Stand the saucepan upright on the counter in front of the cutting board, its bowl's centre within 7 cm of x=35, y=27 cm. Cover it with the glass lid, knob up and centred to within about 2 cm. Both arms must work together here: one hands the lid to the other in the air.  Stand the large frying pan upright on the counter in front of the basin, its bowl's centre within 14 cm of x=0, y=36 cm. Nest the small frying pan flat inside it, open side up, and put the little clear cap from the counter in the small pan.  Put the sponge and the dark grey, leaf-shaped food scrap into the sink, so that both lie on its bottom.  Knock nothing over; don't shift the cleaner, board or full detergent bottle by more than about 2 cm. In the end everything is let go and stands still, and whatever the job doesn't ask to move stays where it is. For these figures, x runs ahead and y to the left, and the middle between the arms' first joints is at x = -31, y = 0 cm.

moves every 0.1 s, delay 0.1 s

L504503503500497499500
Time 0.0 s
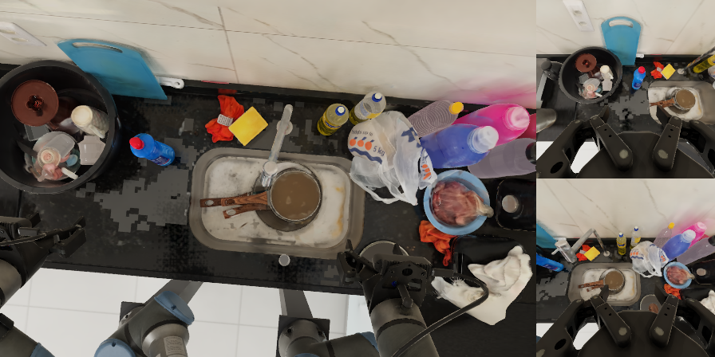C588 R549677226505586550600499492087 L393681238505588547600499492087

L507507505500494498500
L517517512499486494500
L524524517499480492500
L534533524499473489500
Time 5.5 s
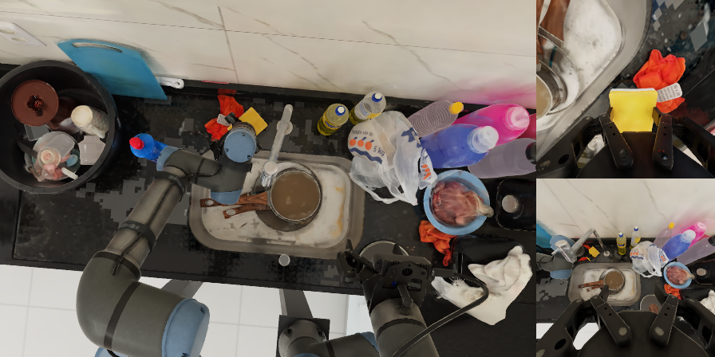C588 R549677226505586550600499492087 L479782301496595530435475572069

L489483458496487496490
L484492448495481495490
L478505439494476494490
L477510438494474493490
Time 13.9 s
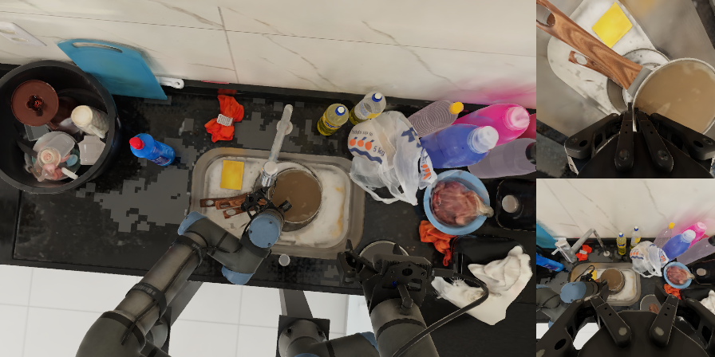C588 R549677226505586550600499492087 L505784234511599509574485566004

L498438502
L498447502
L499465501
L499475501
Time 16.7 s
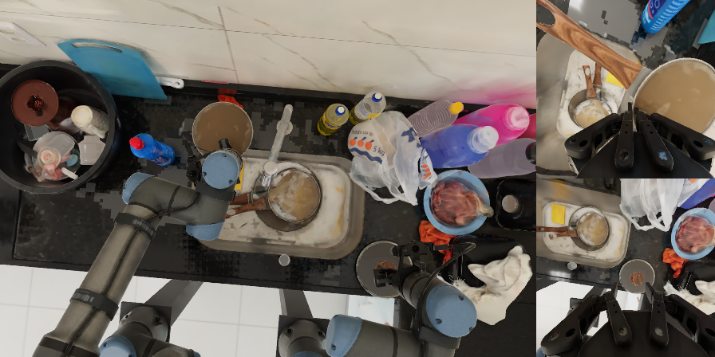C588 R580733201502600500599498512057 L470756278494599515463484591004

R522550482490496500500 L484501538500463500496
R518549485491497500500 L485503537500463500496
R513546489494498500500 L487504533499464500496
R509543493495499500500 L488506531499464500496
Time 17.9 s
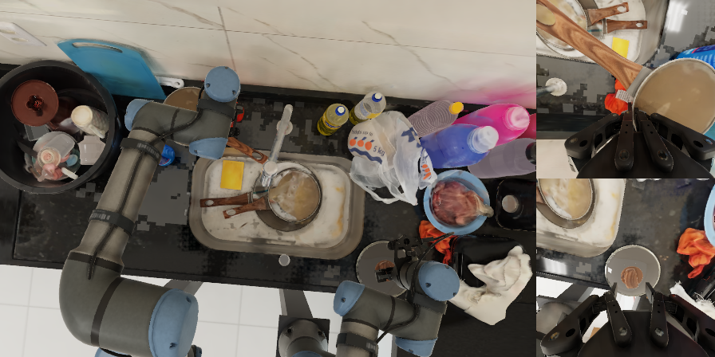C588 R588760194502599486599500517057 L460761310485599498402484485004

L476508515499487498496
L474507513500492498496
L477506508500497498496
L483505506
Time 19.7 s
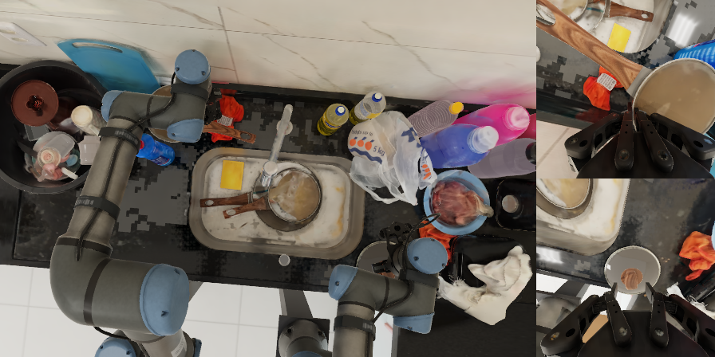C588 R587763198509594468597499525057 L446767316488599495405487472004

R501525495489496497500 L496510500
R502522494495498499500 L497510500
R502518492 L498509499
R502516493 L499508499
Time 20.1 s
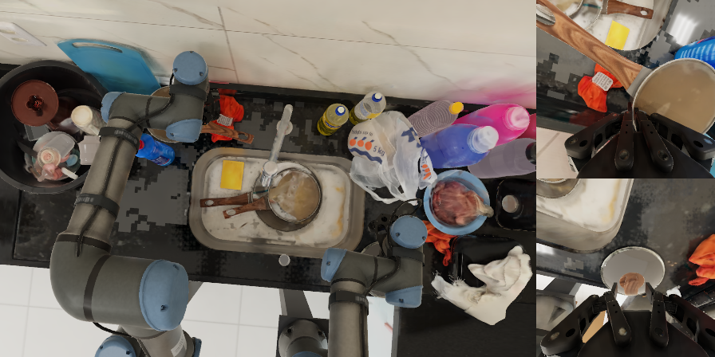C588 R587771197512591460596500529057 L444771316488599495405487472004

R501512493 L500505499
R501511494 L500503500
R501507496499500500486 L500502499
R500503498499500500486 L500502499
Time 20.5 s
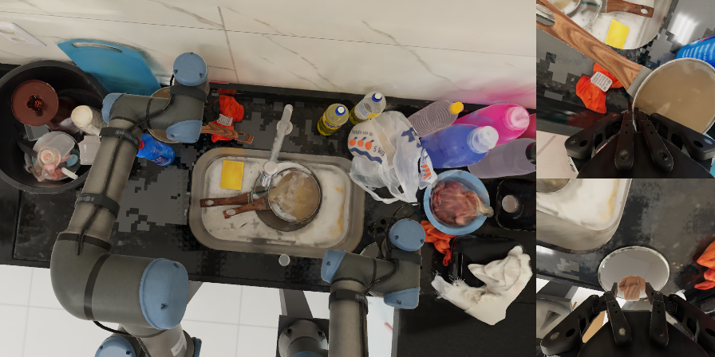C588 R588775195512591460596500529057 L444771316488599495405487472004

R500500499500500500478 L500502499
R500499500500500500491 L500502499
R500499500500500500460 L500502499
R500499500500500500465
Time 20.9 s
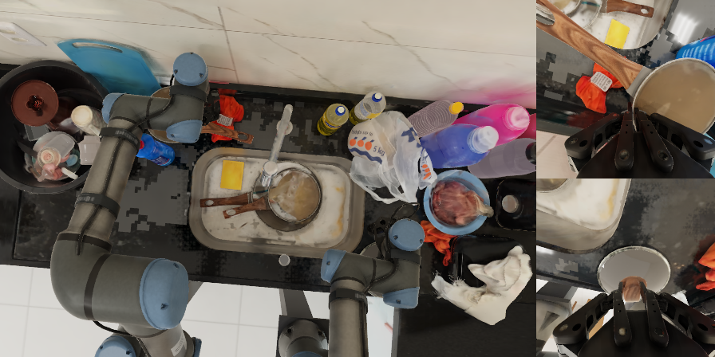C588 R588775194512591459596500529034 L444771316488599495405487472004

R500500500500500500466
R500500501500500500475
R499500500500500500475
R499500500500500500475
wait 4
R498492500500502500490 L500502499499500500527
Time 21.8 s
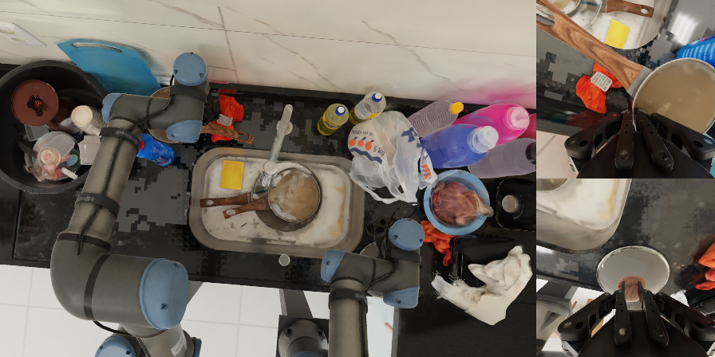C588 R588775195512591459596500529025 L444771316488599495405487472004

R497483501500504500490 L500501499499500500527
R492468504500510500490 L500501499499500500526
R488460507501515500490 L500499500500500500514
R476457510501522499490 L501493500
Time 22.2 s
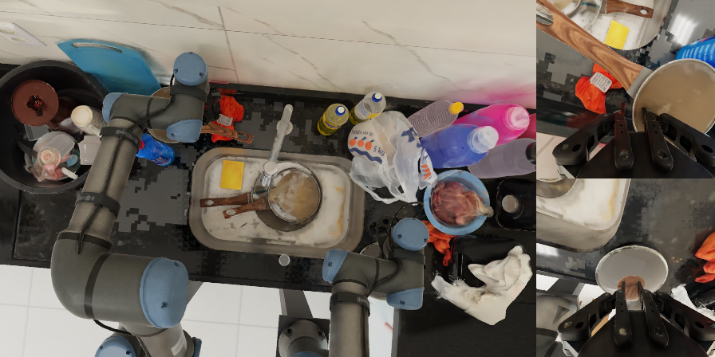C588 R585766195507591458598500519025 L444772316488599494405487472031

R468461512500526499490 L502486500
R455469516500531500490 L504473493499497499500
R449474518500533500490 L506464487499494497500
R440484520500534500490 L508462473497489494524
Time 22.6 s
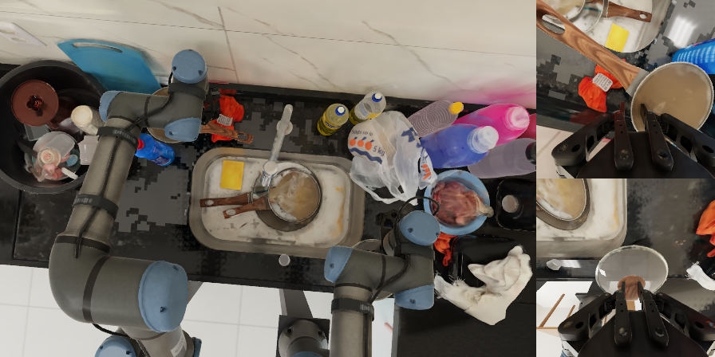C588 R570754200492591458598500482025 L445765314489599493406487469031

R436490521500534500490 L508465464496486492524
R433495521500534500490 L507472448493481489523
R432496520500534500490 L507475440493478487510
R432497520500534500490 L507478432492475485500
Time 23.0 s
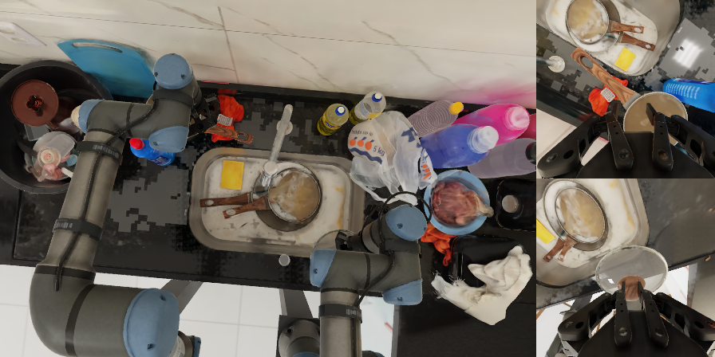C588 R546751208476591465582500442025 L448754297504599485414496450055

R431497521500534500490 L507478430491474485500
R432497521500534500490 L508479429491473485500
R432496521500534500490 L508479429491473485500
R432497521500534500490 L509479430491473485500
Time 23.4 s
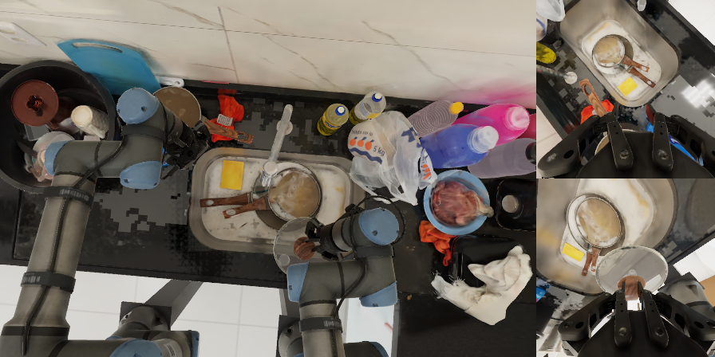C588 R521750216463591479550500413024 L451747271529594480435504424054

R432496521500534500490 L508478430491473485500
R433497520500533500490 L509478432491474485500
R434496520500531500490 L508479433492474486500
R437497518500527500490 L507482443493478488500
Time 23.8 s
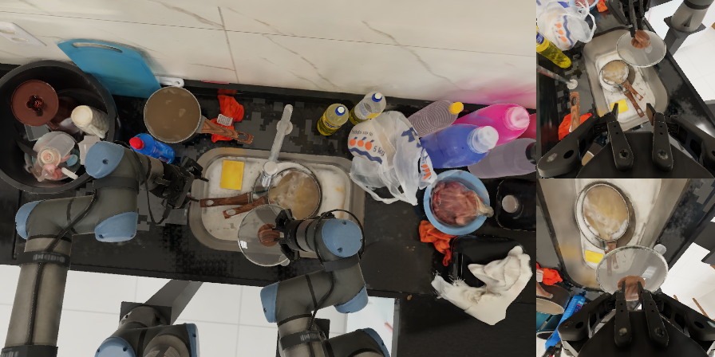C588 R497749223458591496510500400025 L453739246552584483464503407054

R440496516500523500490 L506485452494482490500
R448497511500516500490 L505489469496488493500
R453497509500511499490 L503492479497492495500
R468498506500506499490 L501497491498496498500
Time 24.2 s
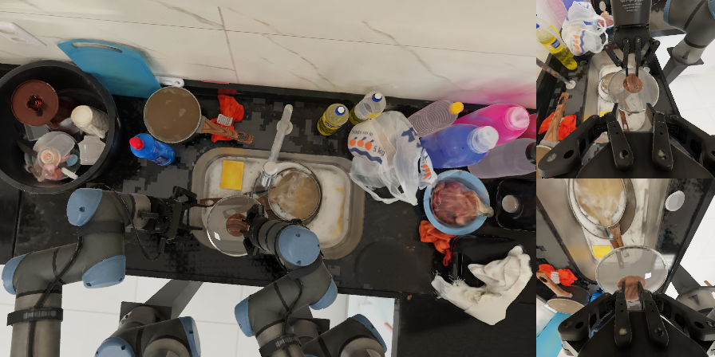C588 R477748228458591506487500401024 L455735233563577489482501402054

R479497504500503500490 L500499496
R492498502
R496499501
hold
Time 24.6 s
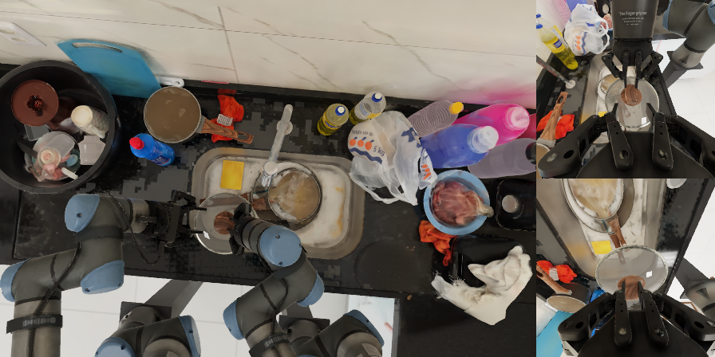C588 R472747229458591506484500401024 L455734232563577489484500401054

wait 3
L504505499
L508510499
L514518499
L517522499
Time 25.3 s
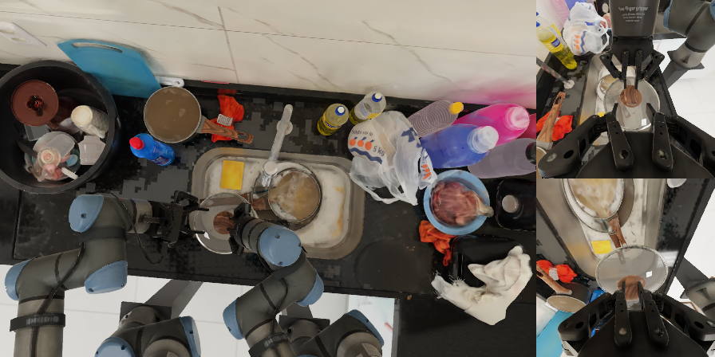C588 R471747229458591507484500401024 L457738232563577489484500401054

L516521498
L514517498
L511513498
L510512499
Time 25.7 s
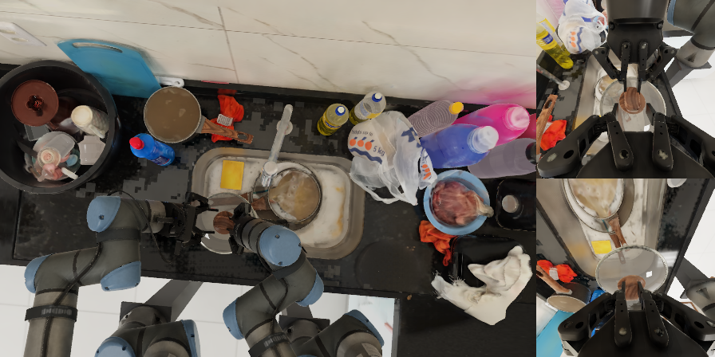C588 R471747229458591507484500401024 L463744231563577489484499401054

L508510499
L507509499
L505505499501500500489
L502502500501500500489
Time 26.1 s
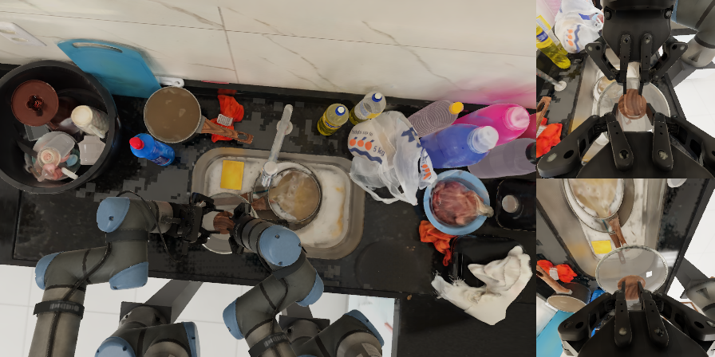C588 R471747229458591507484500401024 L465747230563577489484500401054

L500499501500500500481
L500499501500500500491
L500499501500500500460
L500499501500500500465
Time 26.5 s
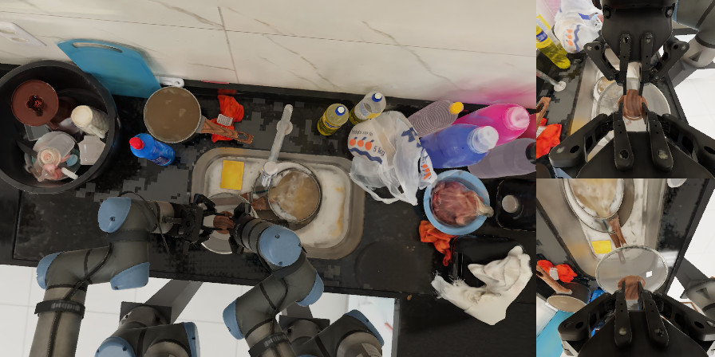C588 R471747229458591507484500401024 L465748230563577490484500401034

L500499500500500500466
L500499500500500500476
L500499501500500500476
L500499501500500500476
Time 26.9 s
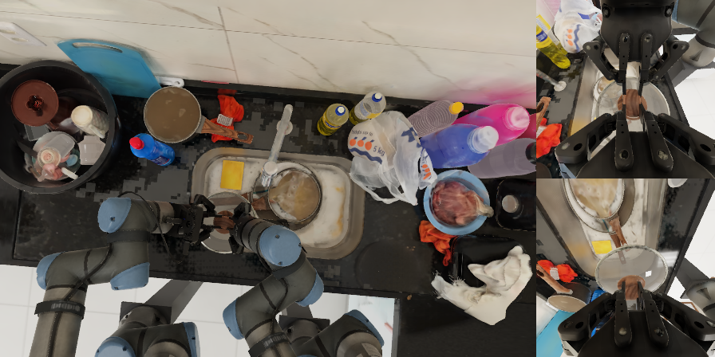C588 R471747229458591507484500401024 L465748230563577489484500401024

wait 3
R500500500500500500530
R500500500500500500530
R500500500500500500530
R500499500500500500521
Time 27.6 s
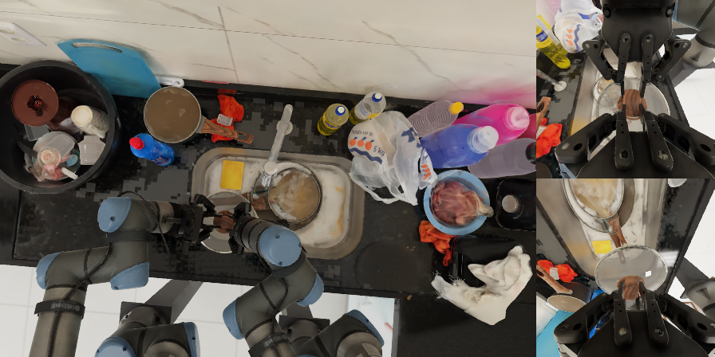C588 R471747229458591507484500401046 L465747230563577489484500401024

R503494499500500500508
R506489498
R514483494500498498500 L495500505
R520481491500496496500 L490500511
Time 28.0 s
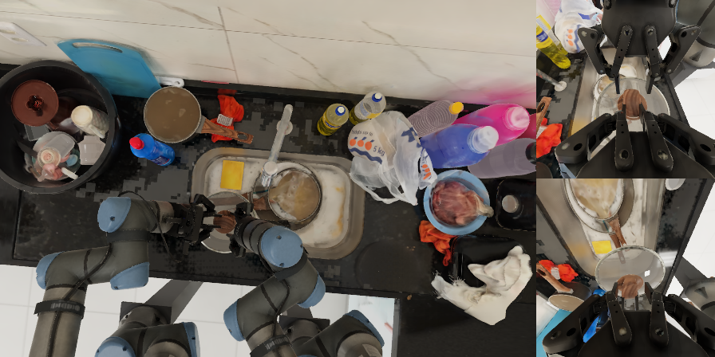C588 R473744228459591506484500401054 L465747231563577489484500401024

R527486484501493493500 L485500526
R530494480501492491500 L483499536
R534509473501488488500 L486498552499500501490
R536519469501486486500 L490498560
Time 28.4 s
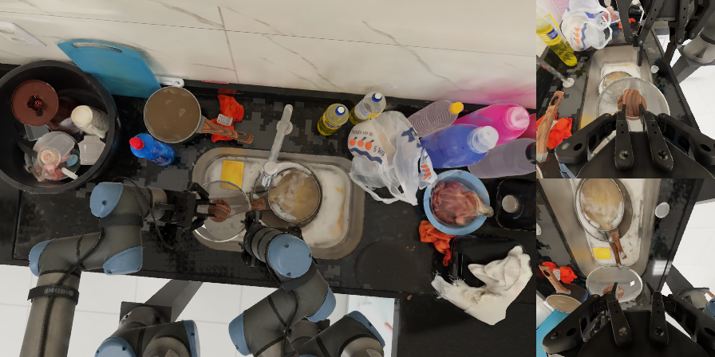C588 R484741221468595503495501400054 L460747243563577490484500401024

R537528465501484484500 L492499569499500502490
R537530464501484483500 L492499571
R536533466501485484500 L489499573498500502490
R534534469501487486500 L486499573
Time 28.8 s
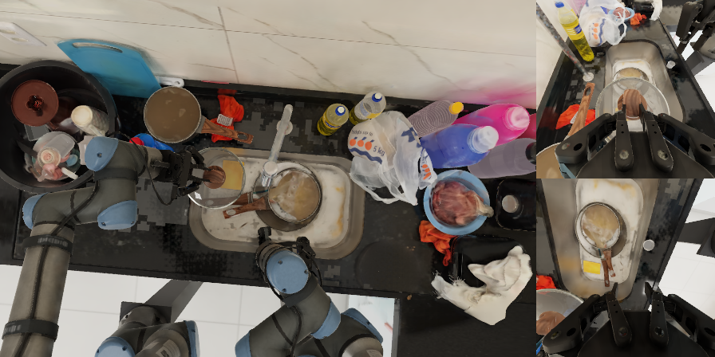C588 R497752208488599499515501401054 L457746269562578489484499401024

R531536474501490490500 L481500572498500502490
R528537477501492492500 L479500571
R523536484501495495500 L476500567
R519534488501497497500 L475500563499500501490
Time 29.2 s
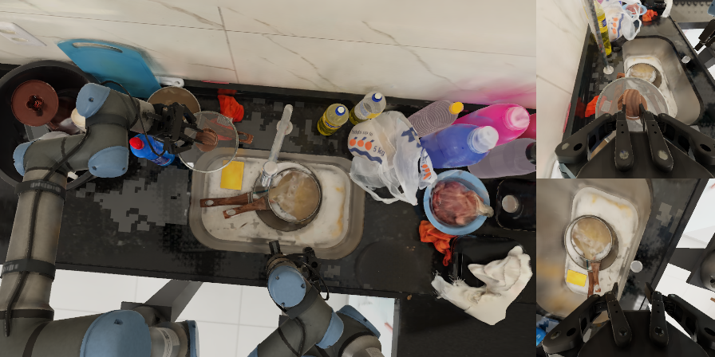C588 R506763200498600500525500403054 L451745292560579488484497401024

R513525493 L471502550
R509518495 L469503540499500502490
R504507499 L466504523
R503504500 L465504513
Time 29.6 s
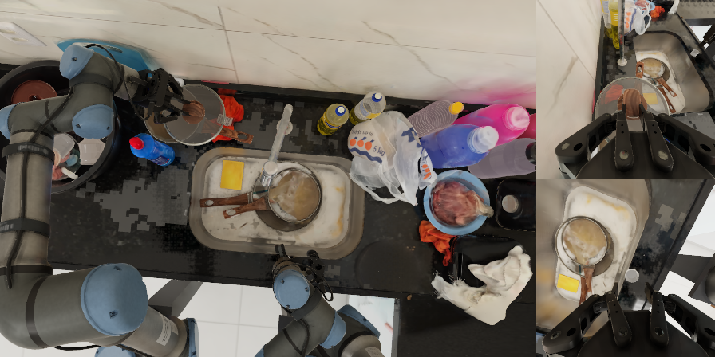C588 R510772198499600500527500404054 L440745311559580487484496401024

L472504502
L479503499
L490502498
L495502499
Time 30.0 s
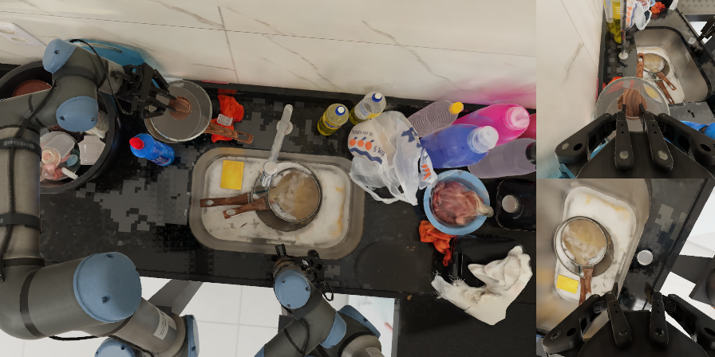C588 R510772198500600500527500404054 L431746312559580487484496401024

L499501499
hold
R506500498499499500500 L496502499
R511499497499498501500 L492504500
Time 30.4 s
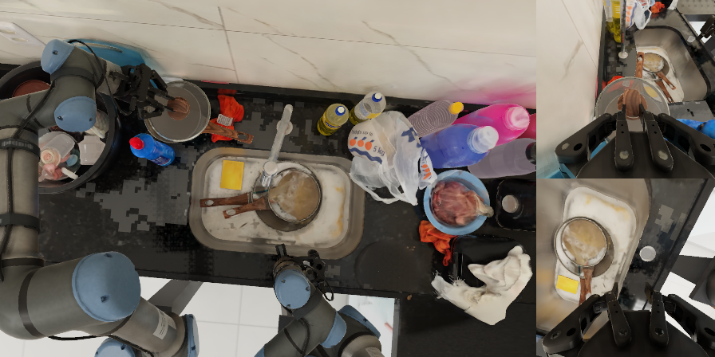C588 R511772198500600500527500404054 L431746312559580487484496401024

R523500494498495504500 L488506500
R531501492498492506500 L487508499
R536506491496488509500 L487508499
R535510491495485511500 L488508499
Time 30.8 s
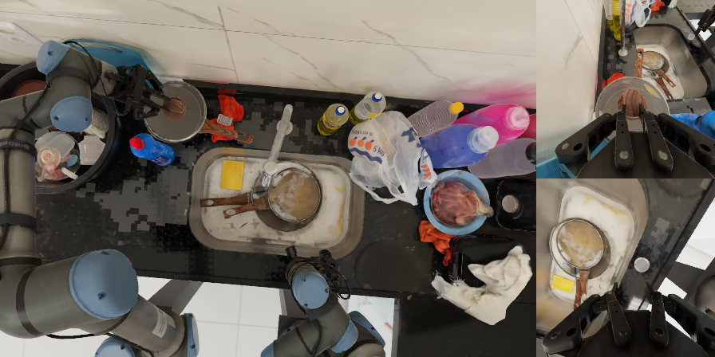C588 R521773195494600497536499407054 L427748312559580487484496401024

R526518492495485511500 L490508499
R518521493496487510500 L492508499
R506521495498493506500 L495509499
R501519496499497503500 L496509500
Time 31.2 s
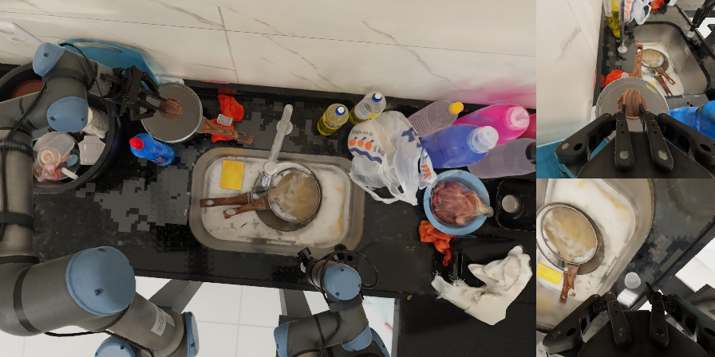C588 R529780193482598490551500414054 L424750312559580487484496401024

R497514498 L498509499
R497512499 L498509499
R498506500 L498506499
R499503499 L498504500
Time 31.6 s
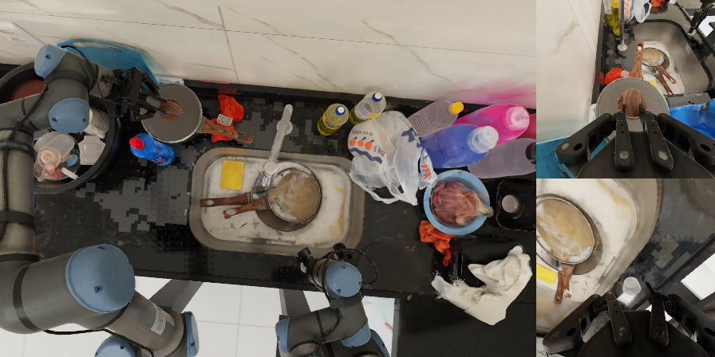C588 R528784192482598490551500414054 L424753312559580487484496401024

R500499500500500500489 L499502500
R500499500500500500489
R499499500500500500460
R499499501500500500460
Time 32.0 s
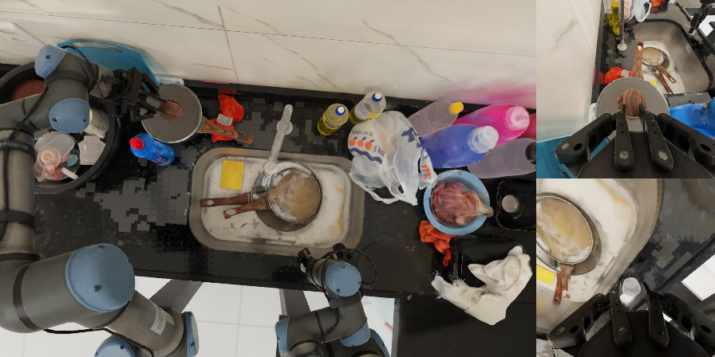C588 R528784192482598489551500414043 L424753312559580487484496401024

R499499501500500500460
R500499500500500500464
R500500500500500500464
R500500500500500500464
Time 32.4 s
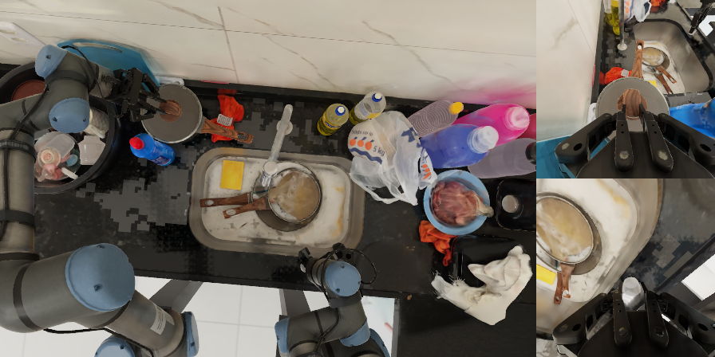C588 R528784192482598490551500414035 L424753312559580487484496401024

hold
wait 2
R500494501 L499500500500500500522
R500488502 L499499500500500500522
R500479512 L500499500500500500522
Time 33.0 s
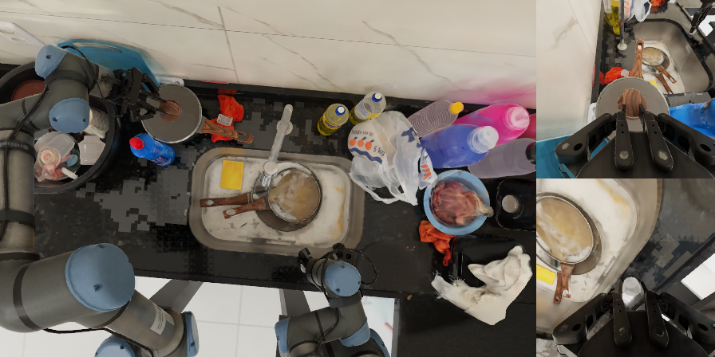C588 R528782192482598489551500414035 L424753312559580487484496401032

R499475520 L500499500500500500514
R499477536 L499493500
R498483544 L498486500
R498494557 L504477497502504500485
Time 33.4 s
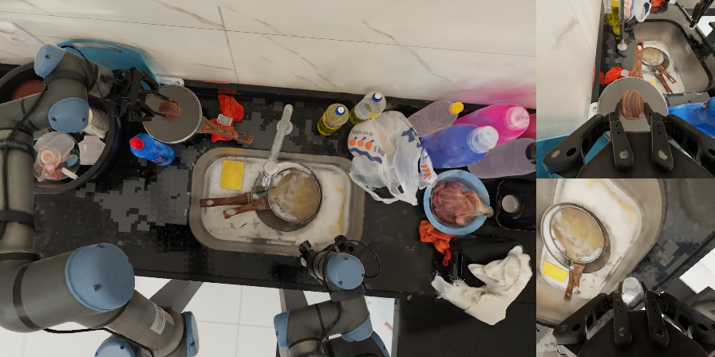C588 R528774203482598490551500414035 L423751312559580487484495401046

R498499564 L511473493504508499485
R498510567 L530480484509516498486
R498515565 L543489478513522498500
R498528556 L553503470516527497500
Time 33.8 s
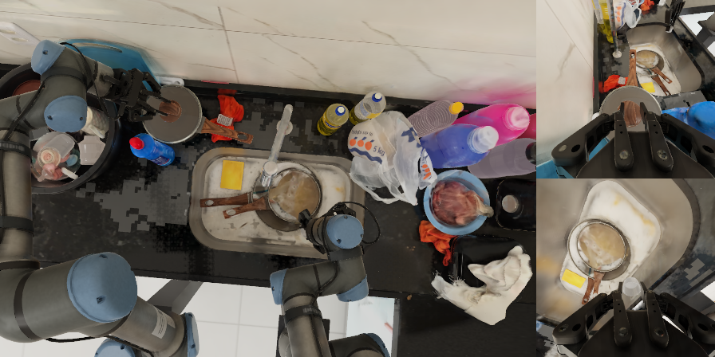C588 R527776226482598489551500414035 L432745307558580484468505406031

R498534552 L553510467517530497500
R499548539 L550521463518531497500
R499555532 L546527462519531497500
R500563520 L539537459518530497500
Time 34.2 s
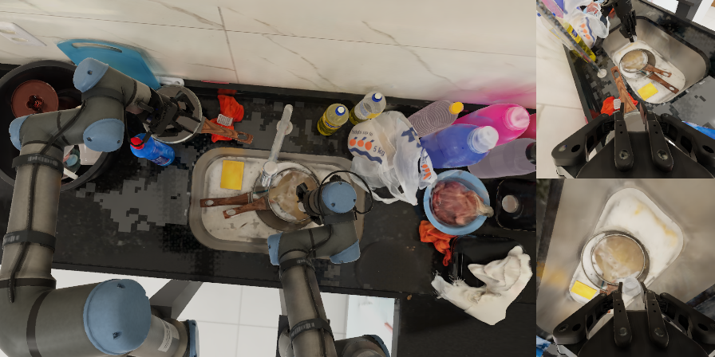C588 R526792242482598490551500414035 L450751294554582481436526428031

R499564516 L535542458518531497500
R500561508 L531548459518531497500
R500557505 L530551462518531497500
R501545501 L529554466518531497500
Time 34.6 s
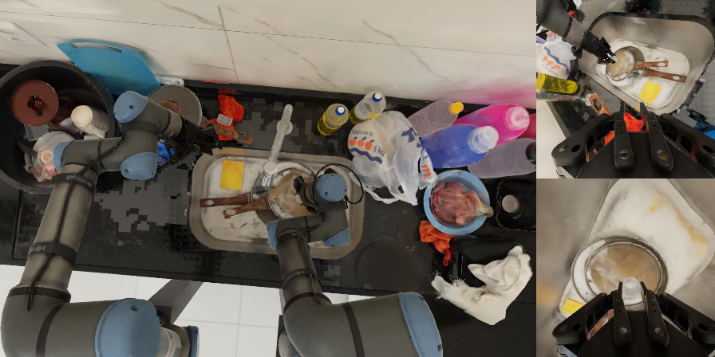C588 R526814246482598490551500414035 L462768280550584480416541465031

R500537501 L530557468517531497500
R500523500 L529559471517530497500
R500516500 L529560474516529497500
R500507500 L528559478514525497500
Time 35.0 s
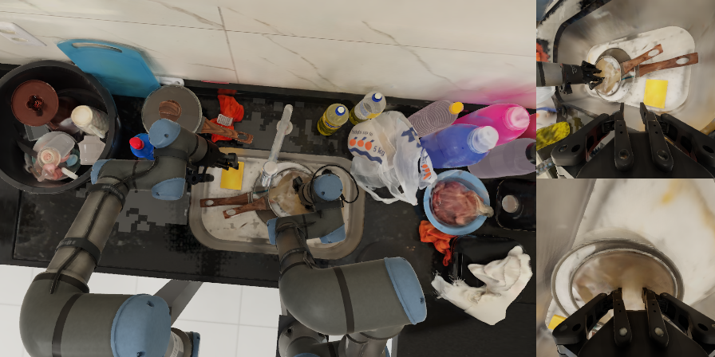C588 R526824247482598489551500414035 L472789269545587480412548509031

R500504500 L527558480512521498500
L523552484508514499500
L519546486506510499500
L513531492502505499500
